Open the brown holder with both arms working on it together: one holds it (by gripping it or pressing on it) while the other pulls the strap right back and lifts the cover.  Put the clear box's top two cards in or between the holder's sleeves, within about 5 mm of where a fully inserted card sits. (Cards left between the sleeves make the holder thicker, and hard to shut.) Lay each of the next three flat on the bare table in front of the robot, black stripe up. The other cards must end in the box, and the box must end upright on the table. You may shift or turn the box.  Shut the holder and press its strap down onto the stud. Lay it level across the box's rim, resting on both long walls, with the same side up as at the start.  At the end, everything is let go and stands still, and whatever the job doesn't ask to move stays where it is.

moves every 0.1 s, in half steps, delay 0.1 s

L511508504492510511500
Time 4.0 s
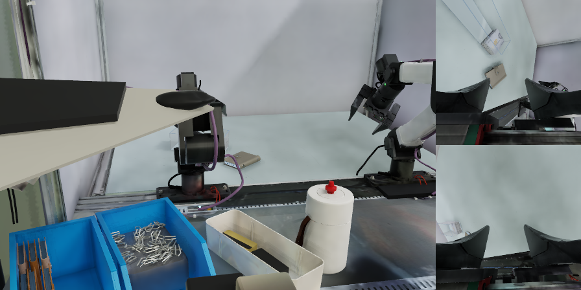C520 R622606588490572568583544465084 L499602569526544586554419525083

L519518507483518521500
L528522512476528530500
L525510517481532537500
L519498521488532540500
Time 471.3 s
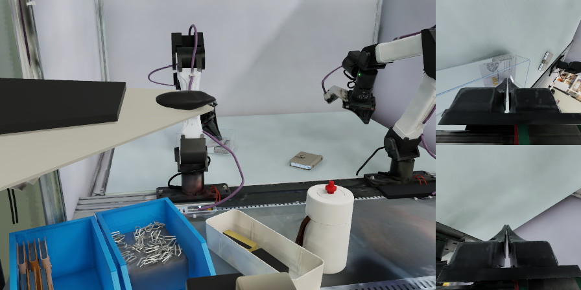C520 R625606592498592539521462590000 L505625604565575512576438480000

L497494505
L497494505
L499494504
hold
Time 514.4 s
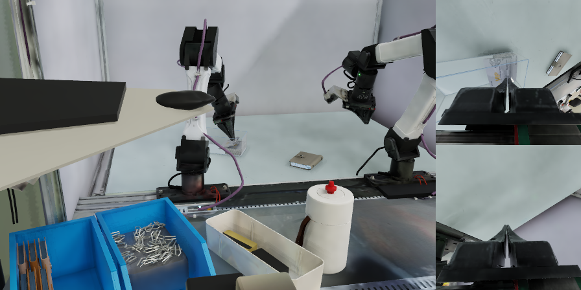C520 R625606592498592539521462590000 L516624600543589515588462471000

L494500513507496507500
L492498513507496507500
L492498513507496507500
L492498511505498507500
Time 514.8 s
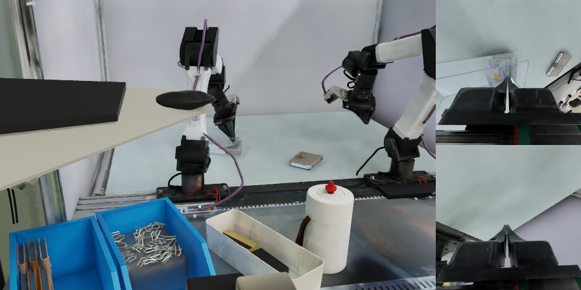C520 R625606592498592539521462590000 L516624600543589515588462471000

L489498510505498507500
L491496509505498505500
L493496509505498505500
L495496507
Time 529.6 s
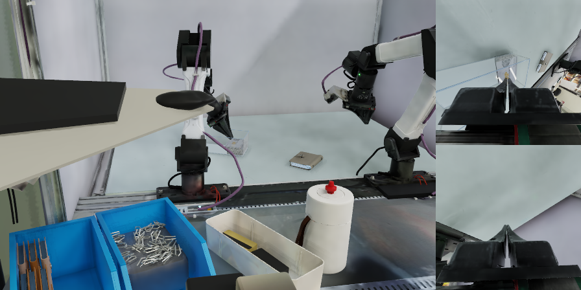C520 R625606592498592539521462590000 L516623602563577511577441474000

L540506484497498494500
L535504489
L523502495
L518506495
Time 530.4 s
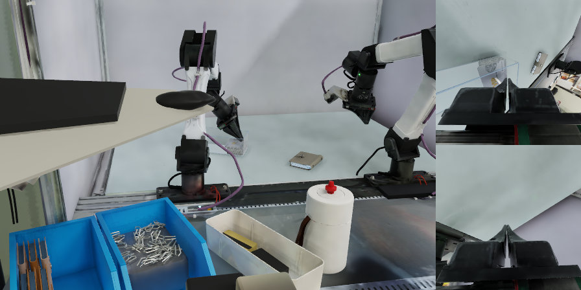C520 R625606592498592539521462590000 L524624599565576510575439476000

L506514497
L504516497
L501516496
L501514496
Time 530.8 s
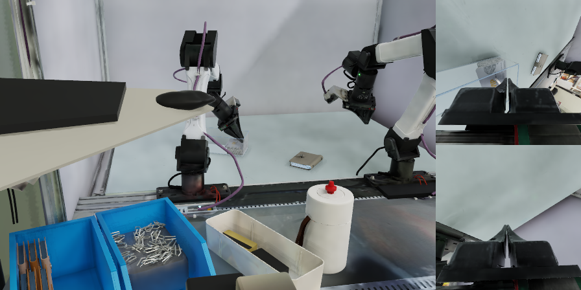C520 R625606592498592539521462590000 L524625599565575511575439475000

L501514496
L499512496
L499512496
L499512494
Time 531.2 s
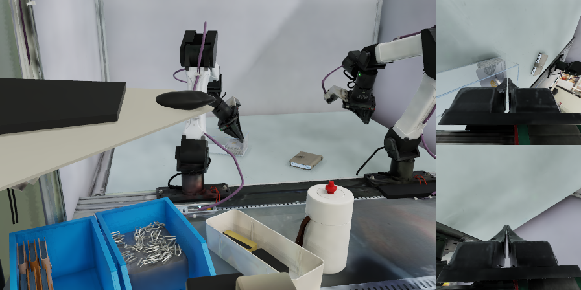C520 R625606592498592539521462590000 L525625600565575511575439475000

L499512494
L499510496
L500508498
L500506500
L500506500
L500506498
L502506498
L502506500
L500506500
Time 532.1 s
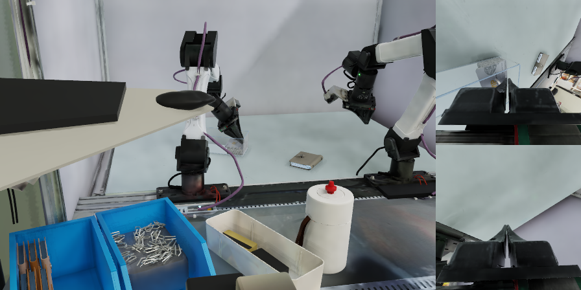C520 R625606592498592539521462590000 L525626599565575511575439476000

L500504498
L500500500
hold
hold
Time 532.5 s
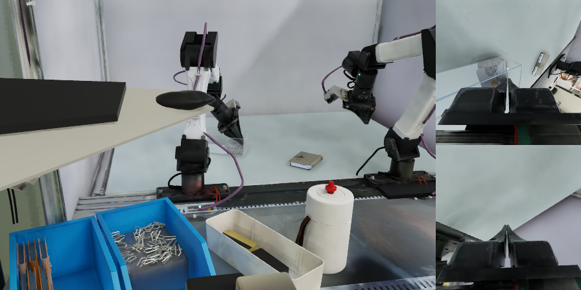C520 R625606592498592539521462590000 L524627599565575510575438476000

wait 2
L496498503
L493498505500498500500
L489498506
L485498506500496500500
L485498508500494500500
L481498509500494500500
L483498509
L487498506
L491498505
L492498503
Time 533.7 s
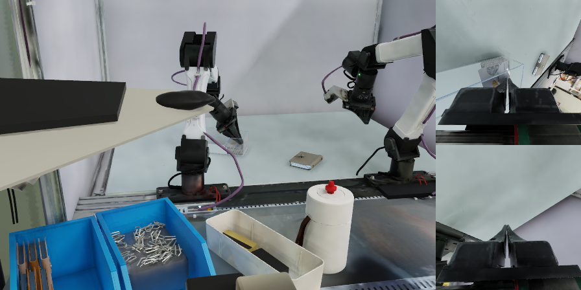C520 R625606592498592539521462590000 L523627600565575511575438477000

L492498503
L492498503
L492498503
L494498503
L496498503
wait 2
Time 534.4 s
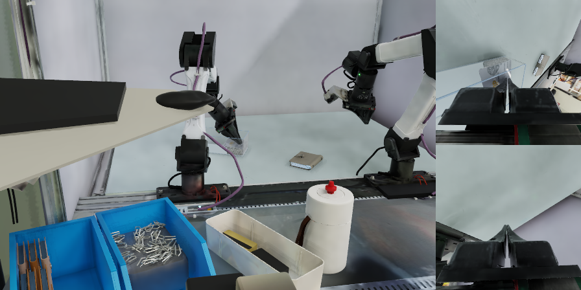C520 R625606592498592539521462590000 L522627600565575512576438478000

hold
L496498503
L492498503500498500500
L489498506
L487498506500496500500
L489498506
L488498504500496500500
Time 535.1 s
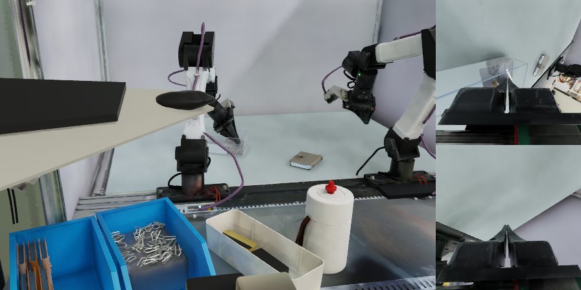C520 R625606592498592539521462590000 L521627601565575513576438480000

L492498503
L496498503
hold
hold
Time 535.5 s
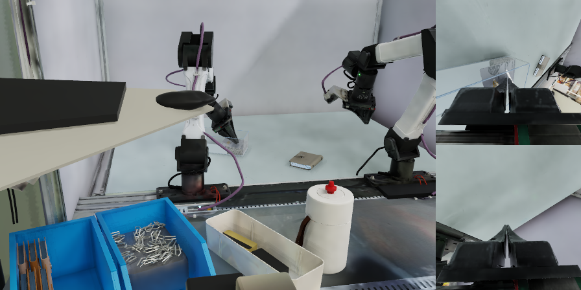C520 R625606592498592539521462590000 L519627601564575514576438481000

hold
L503494495500508500500
L506488489500514500500
L505480491500514500514
L505474493502512500507
L478478503500508500513
L453480511
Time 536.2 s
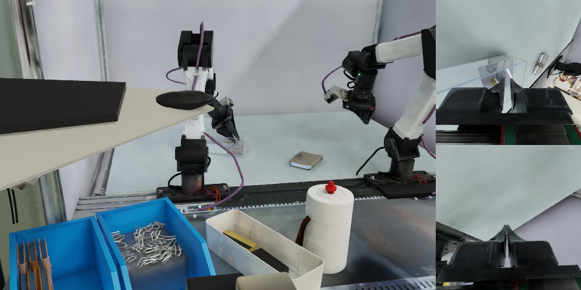C520 R625606592498592539521462590000 L519624601565576511576438478009

L430486520502504500516
L424500517500504500511
L442510504496506501508
L471520494496510499506
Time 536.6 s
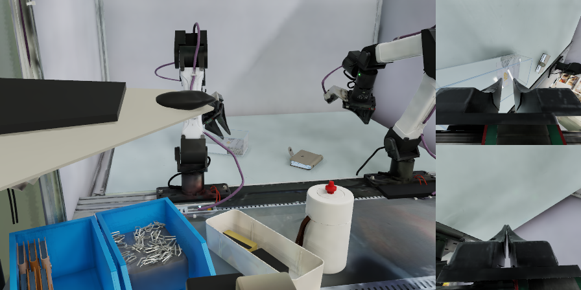C520 R625606592498592539521462590000 L508622605564576514576439479023

L491524493498510498506
L503526492500508498500
L509526493500506498500
L519520491500506498500
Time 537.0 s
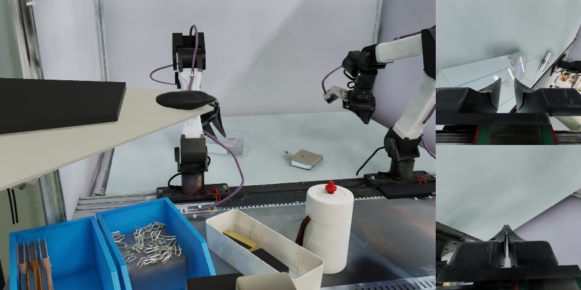C520 R625606592498592539521462590000 L505625605564576512576439478029

L523518489
L522516487
L526514486
L528512486
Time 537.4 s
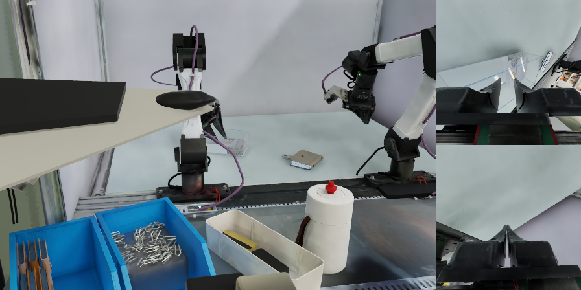C520 R625606592498592539521462590000 L506626605564576511576439477029

L527508488
L525504490
L523502493
L517500493
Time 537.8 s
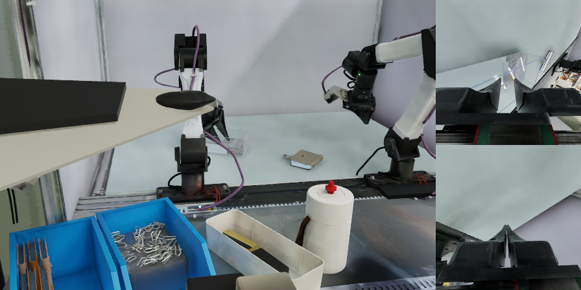C520 R625606592498592539521462590000 L509628604564576510576439477029

L515500492
L511498494
L511496494
L511496494
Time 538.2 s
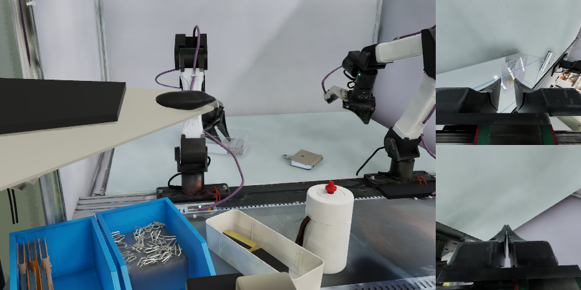C520 R625606592498592539521462590000 L510628603564576510576439477029

L511496494
L509496495
L506494497
L502492500
L500492502
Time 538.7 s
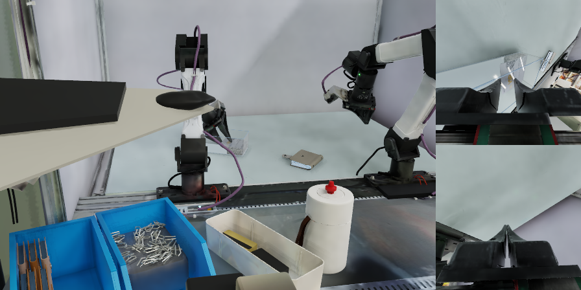C520 R625606592498592539521462590000 L511629603565576509575438477029

L500492502
L500496502
hold
hold
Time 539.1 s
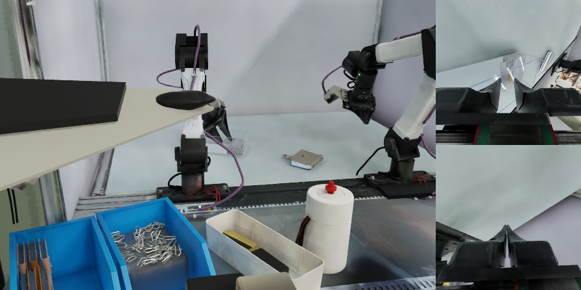C520 R625606592498592539521462590000 L511627603565575510575438477029

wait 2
L500496500
L500490500
L502486498
L502482498
L504478497
L504478497
L504482497
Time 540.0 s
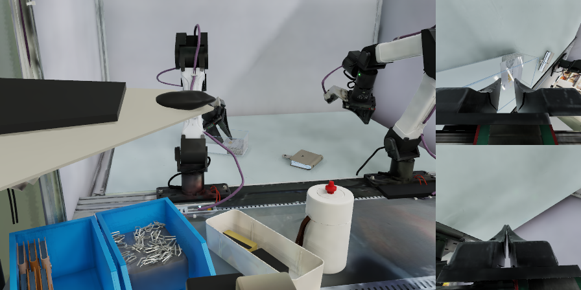C520 R625606592498592539521462590000 L511626603565575511575439476029

L502486498
L500488500
L500486500
L500488502
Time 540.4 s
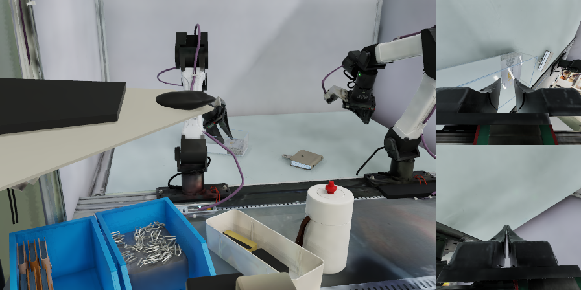C520 R625606592498592539521462590000 L511626602565575510575438476029

L500488502
L501488504
L501490504
L500494502
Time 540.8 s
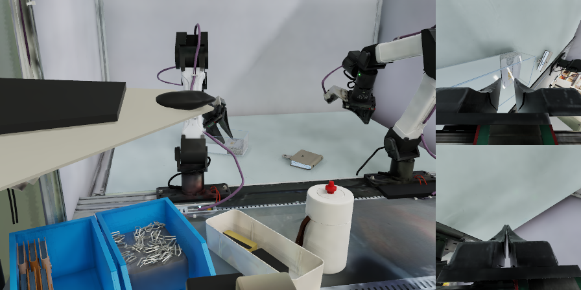C520 R625606592498592539521462590000 L511625602565575510575438477029

hold
hold
hold
hold
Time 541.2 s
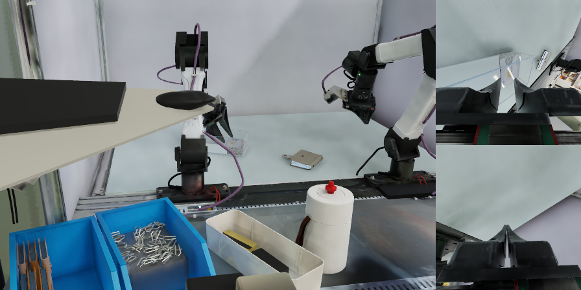C520 R625606592498592539521462590000 L511624602565575510575438477029

L495494505502500500491
L489488508502500500491
L493488507502500500481
L498490502500500500487
L523500489500500500484
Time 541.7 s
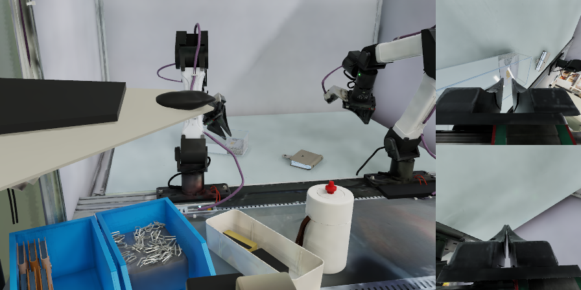C520 R625606592498592539521462590000 L511622604565575511575438476011

L540502482498500500494
L540504484
L540514482
L530524485
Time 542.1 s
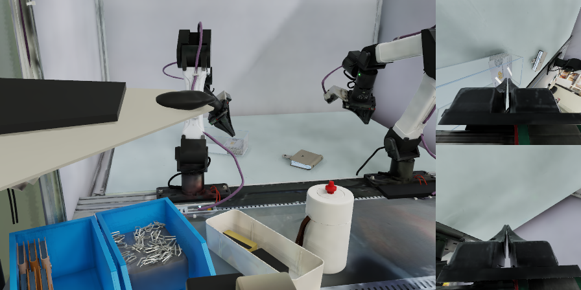C520 R625606592498592539521462590000 L517620602566575509574438475000

L526528486
L525524490
L516520496
L508522499
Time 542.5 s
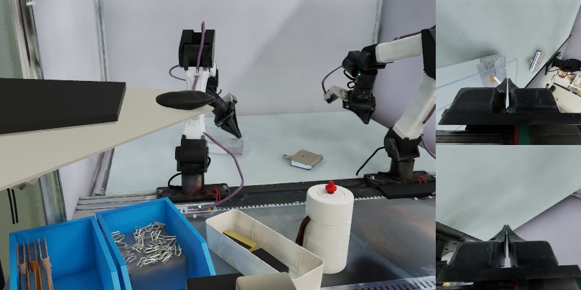C520 R625606592498592539521462590000 L522621600566574508574437476000

L504526497503496504500
L505530495
L503530495
L500528498
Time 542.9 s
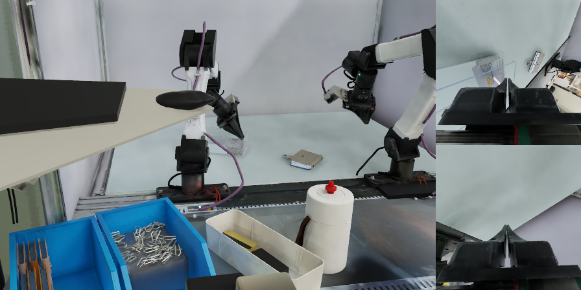C520 R625606592498592539521462590000 L524622599567574509574437476000

L496530501503498506500
L494532499503498506500
L493532497501498506500
L492530497501498506500
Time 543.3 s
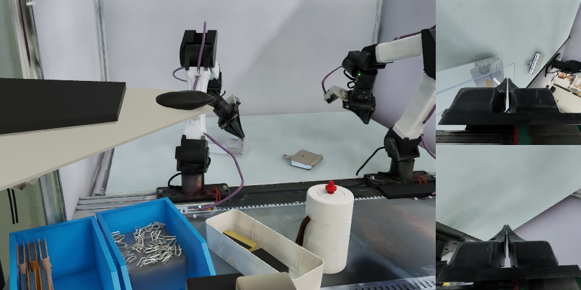C520 R625606592498592539521462590000 L525623599567574510573437476000

L492528497501498506500
L492528497501498506500
L491528495499498506500
L491526495499498506500
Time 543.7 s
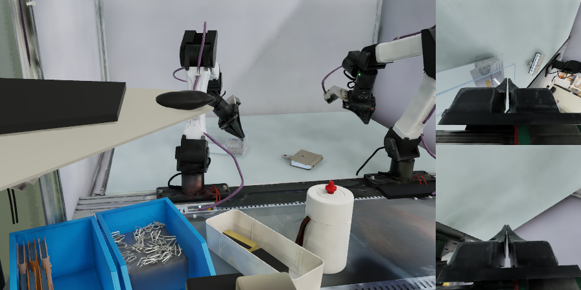C520 R625606592498592539521462590000 L525623599567574510573437476000

L492524497499498506500
L492518501
L494512503
L496508501
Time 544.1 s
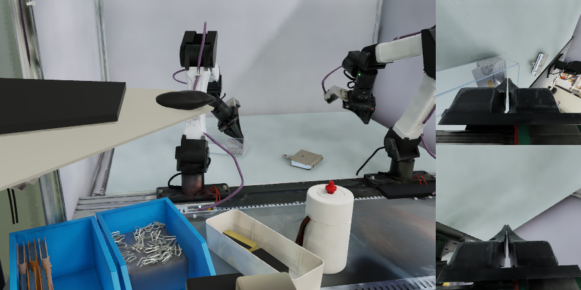C520 R625606592498592539521462590000 L525625599565575510575438476000

L498508498
L500506498
L500506498
L500504498
